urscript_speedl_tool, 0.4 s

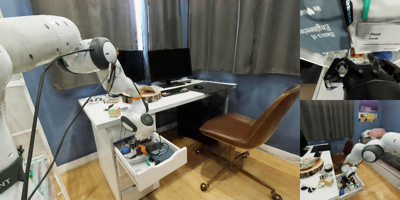R -114 571 844, -23 82 53, -92 -1 -39, 72. Camera 357, -2 28 96, 100 7 0

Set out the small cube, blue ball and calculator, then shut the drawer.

speedl(in_tool([-0.001, 0.000, 0.000, 0.00, 0.00, 0.00]), a=5)
rq_move(47)
